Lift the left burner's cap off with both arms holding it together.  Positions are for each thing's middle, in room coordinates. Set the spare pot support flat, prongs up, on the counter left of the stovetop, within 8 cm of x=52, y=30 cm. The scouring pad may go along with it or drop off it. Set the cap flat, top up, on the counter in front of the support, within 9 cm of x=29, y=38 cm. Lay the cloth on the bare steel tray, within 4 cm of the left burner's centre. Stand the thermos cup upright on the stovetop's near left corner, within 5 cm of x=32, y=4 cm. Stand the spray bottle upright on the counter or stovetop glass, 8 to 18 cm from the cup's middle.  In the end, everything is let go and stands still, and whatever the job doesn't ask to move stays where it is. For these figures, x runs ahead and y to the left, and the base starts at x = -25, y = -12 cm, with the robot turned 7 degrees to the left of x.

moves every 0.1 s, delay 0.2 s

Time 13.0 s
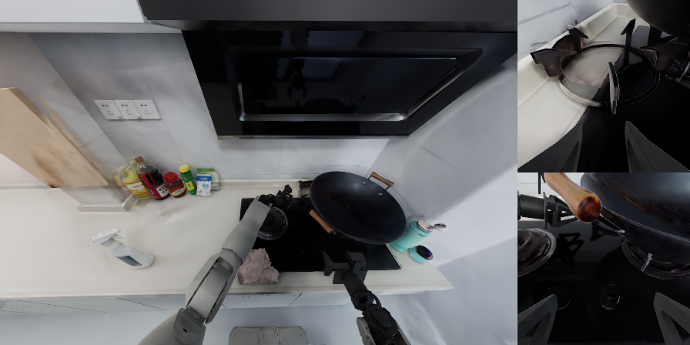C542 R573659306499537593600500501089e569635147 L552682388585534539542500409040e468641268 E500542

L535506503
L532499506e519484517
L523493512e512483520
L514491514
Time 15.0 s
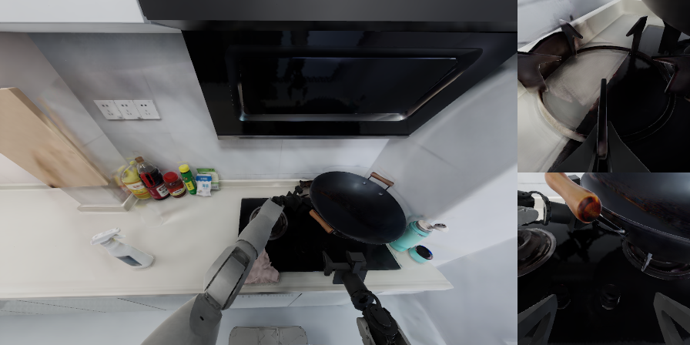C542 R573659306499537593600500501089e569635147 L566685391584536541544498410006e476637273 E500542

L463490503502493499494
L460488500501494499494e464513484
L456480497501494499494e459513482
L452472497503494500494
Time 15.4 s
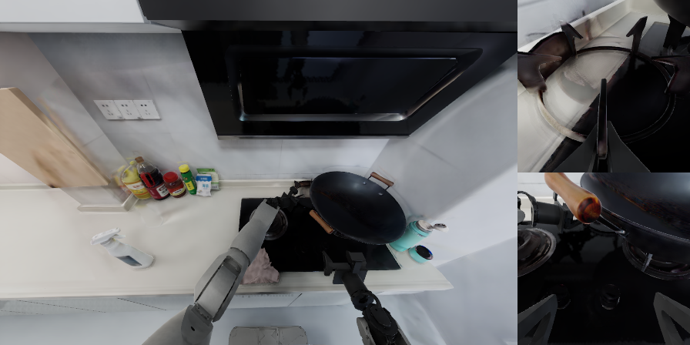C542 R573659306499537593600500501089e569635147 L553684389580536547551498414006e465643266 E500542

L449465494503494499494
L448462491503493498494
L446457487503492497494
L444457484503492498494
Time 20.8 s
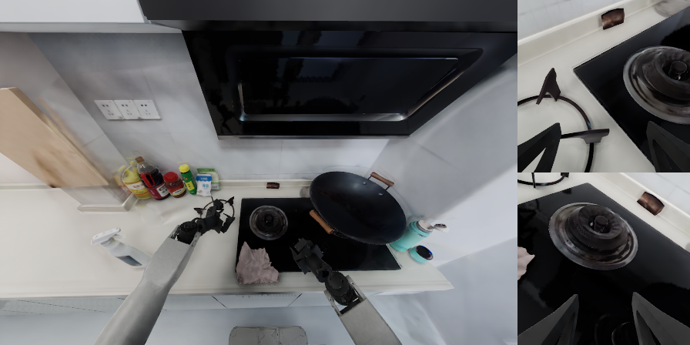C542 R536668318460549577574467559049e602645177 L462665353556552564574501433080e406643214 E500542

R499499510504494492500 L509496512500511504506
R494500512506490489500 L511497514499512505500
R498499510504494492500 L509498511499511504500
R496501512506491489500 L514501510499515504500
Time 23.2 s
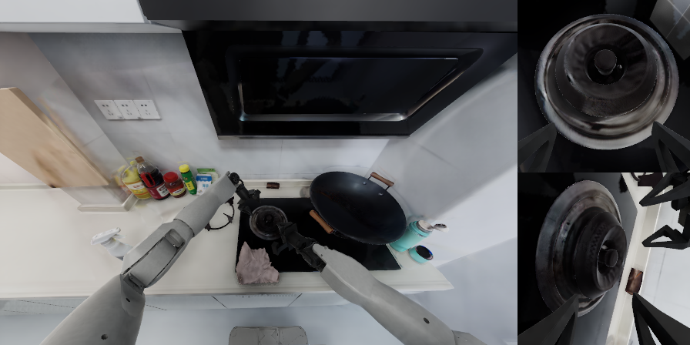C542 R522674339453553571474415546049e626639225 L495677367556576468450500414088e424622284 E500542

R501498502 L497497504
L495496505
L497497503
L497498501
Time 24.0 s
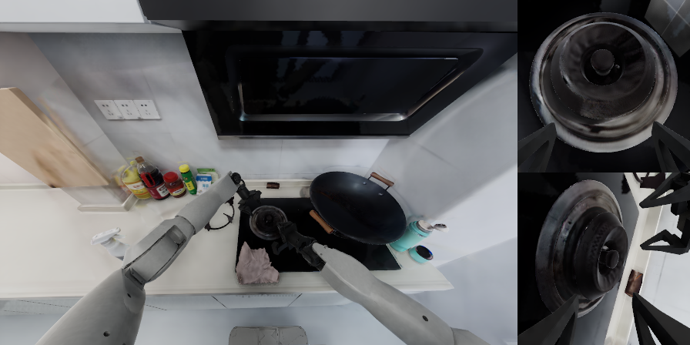C542 R522674340454553571472415545049e626639226 L494678367555576466449499414088e424620286 E500542

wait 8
R500501501 L501502500
R500504502500499500500 L501504500
R499505503 L501507500
R497504503501498500500 L503507499
R496503503 L503507499e498494504
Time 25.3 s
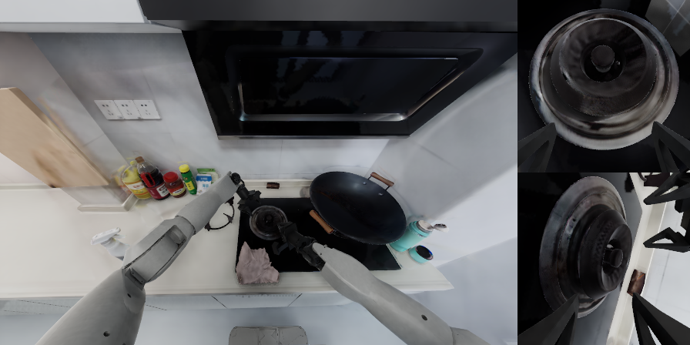C542 R523677340454554570471416546049e626639226 L494679367555576467449500414088e425620286 E500542

R497504504 L503507499e496492504
R496503504500499501500 L500505500
R495503503500498501500 L498502504
R496503503 L500505501
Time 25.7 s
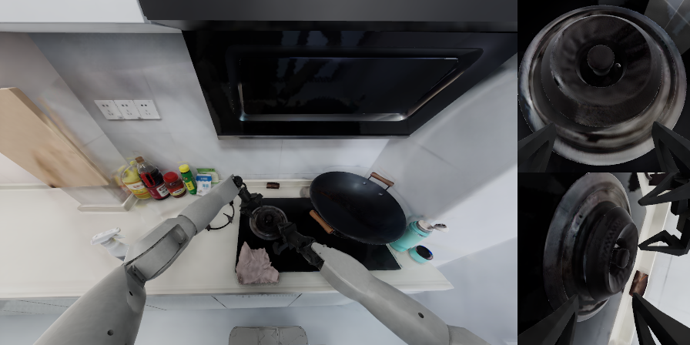C542 R523679342453554570470416545049e626639227 L495683366555576466448499414088e425620287 E500542

R496504503500498501500 L501507499
R495504503 L503507499
R495503503 L504507499e500496503
R495501503501499501500 L504507498e499495503
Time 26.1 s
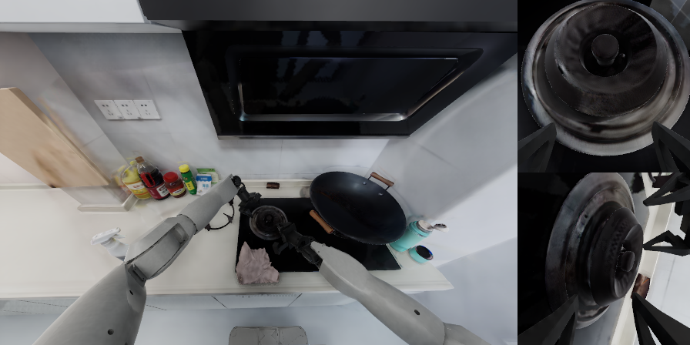C542 R523682343452554569469416544049e625639228 L494685368556576467449500414088e425619287 E500542

R496502501 L501504499
R497503501 L499501503
R497503500 L500502502
R496503499 L500504500
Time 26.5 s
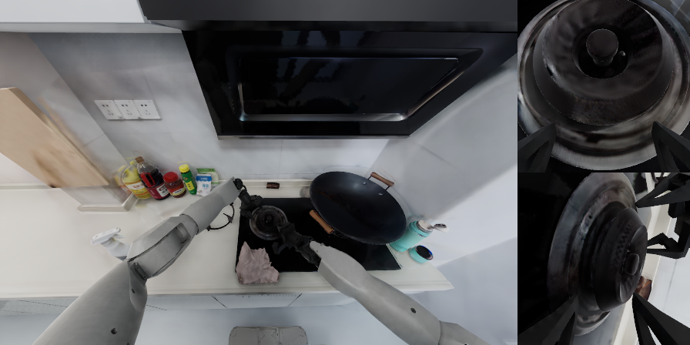C542 R523684344451554569469416544049e624640228 L495688367555577467448500414088e426619288 E500542

R495503499 L502504499
R496504499 L503504499
R500500500 L500500500
R500500500 L500500500
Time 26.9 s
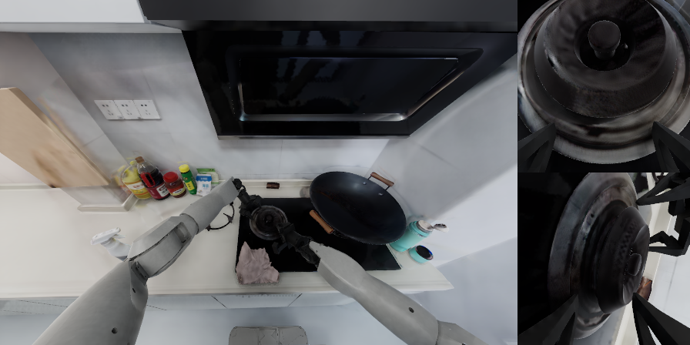C542 R522684344451552570470415542049e624640228 L495689368555576467449500414088e427619288 E500542

hold
hold
L500503499
L500505499
L500506499
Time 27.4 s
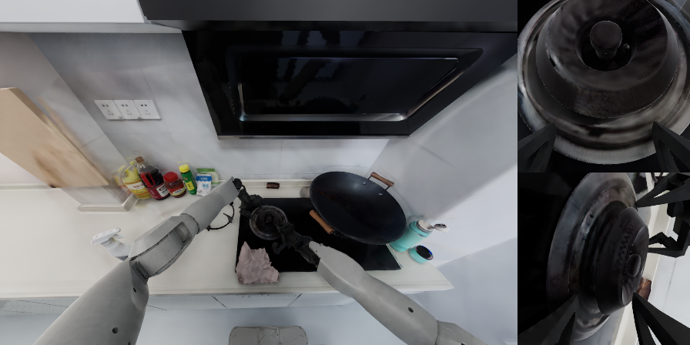C542 R522684344451552570470415542049e623640228 L495689368556576467449500414088e427619288 E500542

L500507499
L500500500500500500500
hold
hold
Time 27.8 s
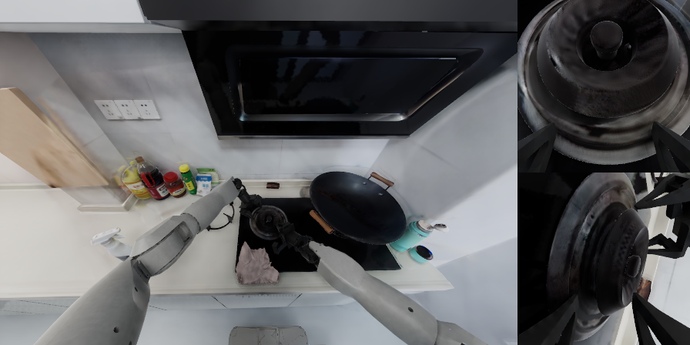C542 R522684344450552569469415542049e623640228 L495689368556576467448501415088e428619289 E500542

hold
R496494504 L501503497
R491489508 L502504496500499501500
R487490511 L501505496
R484491513 L499506495
R484492511 L499505495
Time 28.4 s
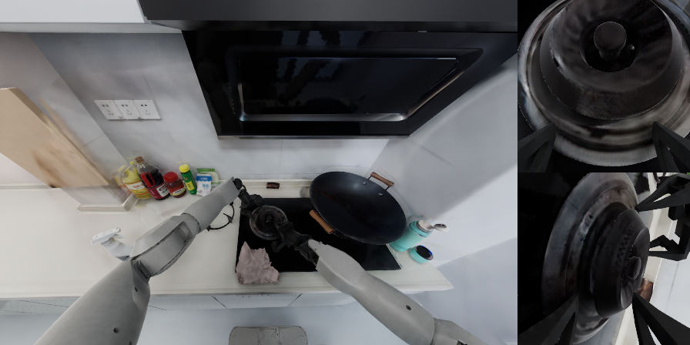C542 R521684346451554568469416544049e621641230 L496689369557576468449502414088e428619289 E500542

R485492509 L499505496
R486491508 L499505495
R486490508 L499505495
R488489509 L500505495e497496501
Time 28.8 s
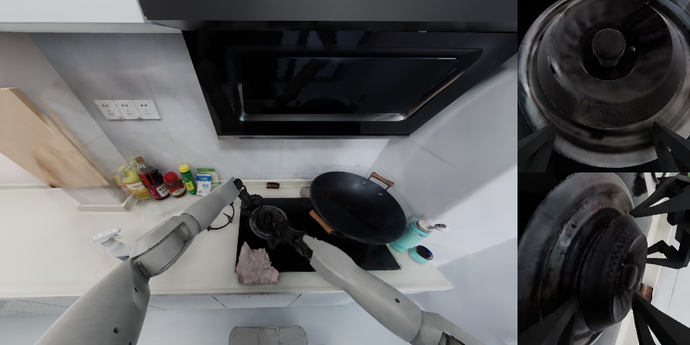C542 R517684349451555568468416545049e617643233 L496689368557576468449502414088e427619289 E500542

R489487509 L502505494e497496501
R491485510 L503503494
R491484510 L505502492
R490482510503500502500 L508501490
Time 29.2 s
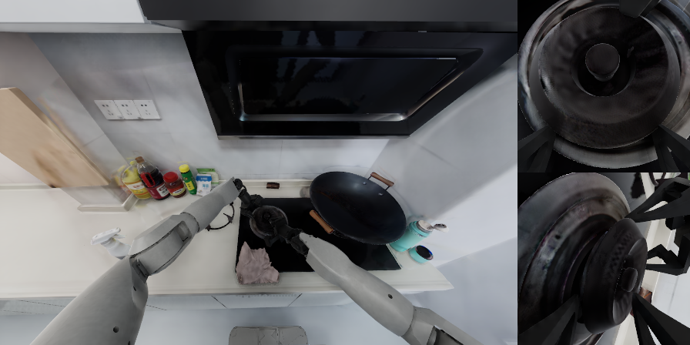C542 R514685352452556567468417546049e615644236 L496689368557576468450502414089e426618289 E500542

R489480510503500502500 L510500488
R488475510504500503500 L512495488
R488470510505499503500 L514492486
R488464510506499504500 L515485486498503498500
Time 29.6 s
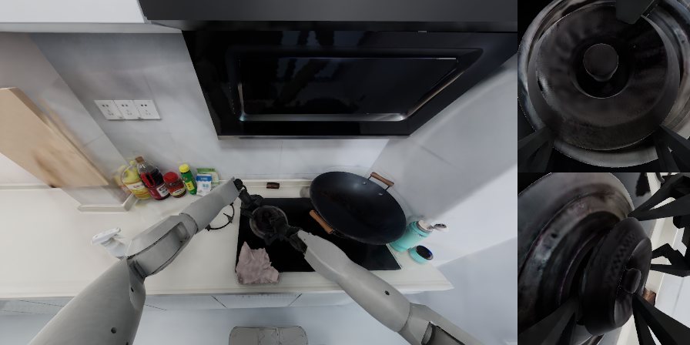C542 R514685352454559566466420549050e614644237 L496689368555578471452501412089e424618288 E500542

R488458511506499505495 L517479487498503498500
R488452513508500505495 L518473489498503497500
R489448515509500505500 L520469490498504496500
R489453516509499506500 L520476490498504495500
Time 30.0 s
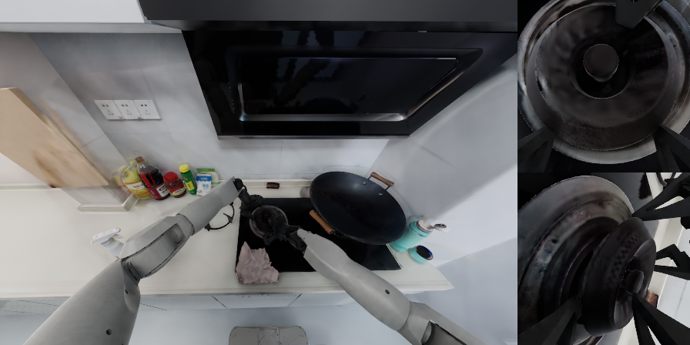C542 R514683351455562564465422552047e614644238 L495686367553580471453499412090e422617287 E500542

R490461515509499506500 L520484489498504495500
R490467513508499505500 L520491487497504495500
R490468512508499505500 L520493487497504496500
R490469512508499505500 L520493487497504496500
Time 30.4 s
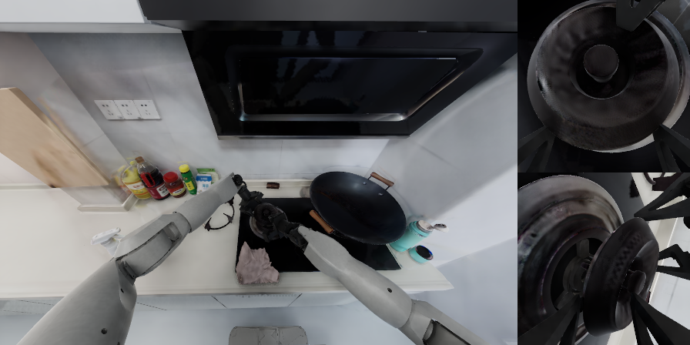C542 R513679352455562564465421551047e614643239 L495681368553580472453501412090e420616288 E500542

R490469512509499505500 L520493486497504496500
R490468512509499505500 L520493487497504496500
R490468512509499505500 L520493487497504496500
R488468509508498505500 L518493483497502496500
R486468507508497505500 L516493480497501496500
R482468501508494506500 L511492473497498495500
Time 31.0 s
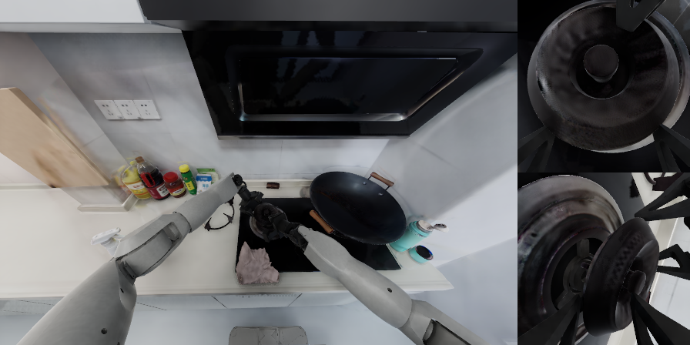C542 R514679352455562564465422551047e614643239 L495681368553580472454500411090e418616286 E500542

R479468497509491506500 L507493467497496495500
R475467491508488506500 L502493459497493495500
R472468486508487507500 L500493453497491496500
R470467484508486507500 L497492450497490495500
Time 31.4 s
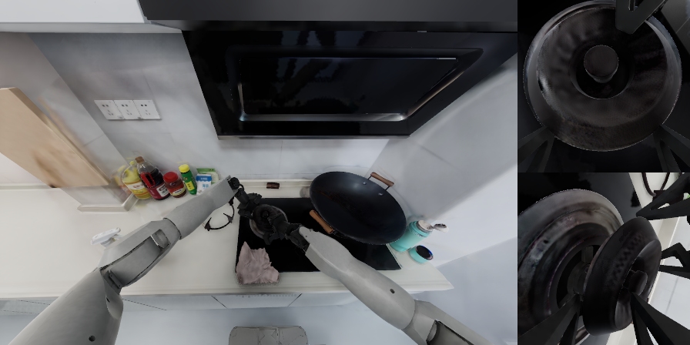C542 R511679347449562559459422547047e617642239 L491680360557580481466501406090e407617277 E500542

R468466483507486508500 L497492449497490495500
R468466481506486508500 L497492448496490495500
R467466481506485508500 L497491448497490495500
R465466478506484508500 L496491448497490495500
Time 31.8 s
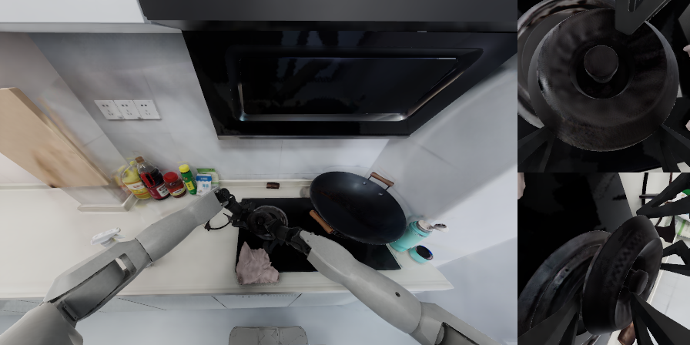C542 R506678339440562551452422540047e619640238 L484680348559580492483502401090e393617263 E500542

R463467475506483509500 L496491448497490495500
R459467472505482509500 L494492450497490495500
R456468471504481509500 L492492452497490495500
R452467471503481510500 L489492454497490495500e475487456
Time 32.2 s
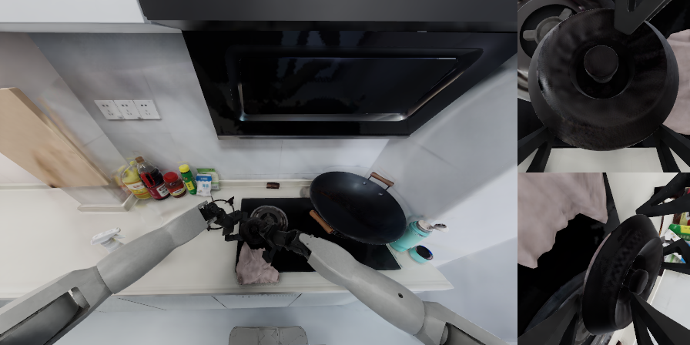C542 R499677329432562538445422529047e620639240 L476679334560580505504503400090e380614246 E500542

R449467471503482510500 L487492457498490495500e477483457
R444468472502483510500 L484493460498489495500e476477459
R441470471501483511500 L481492460498488495500e474469460
R436469472501483511500 L477492463498489495500e474464465
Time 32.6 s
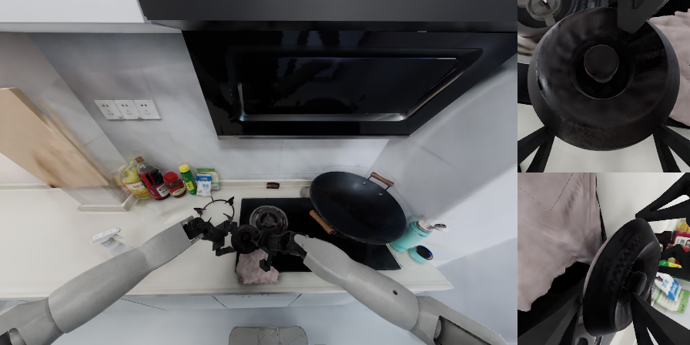C542 R489677321426563524439422517047e617640244 L466679322559579514520503402090e370607231 E500542

R435468473501484511500 L476492466499490495500e476460470
R434467477500485512500 L475491472500492495500
R433468478499486512500 L475491477500493495500
R433469480499487512500 L475491481499493496500
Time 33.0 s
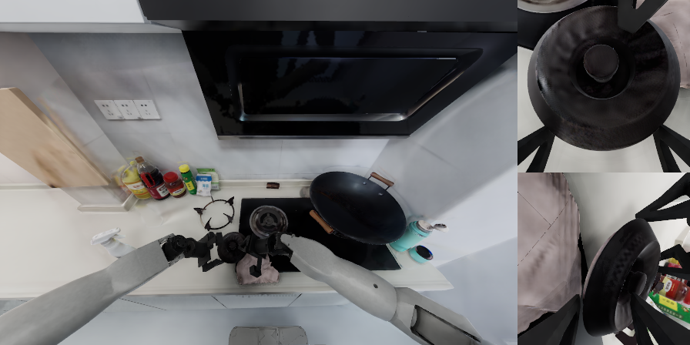C542 R474677314423563510437422506047e608642250 L451680311556579524537502407090e361593219 E500542

R434470482499488511500 L476491484499493496500
R435470482499488511500 L477490487500494495500
R435469482499488511500 L476490488501494495500
R435470482499488510500 L476490489501494495500
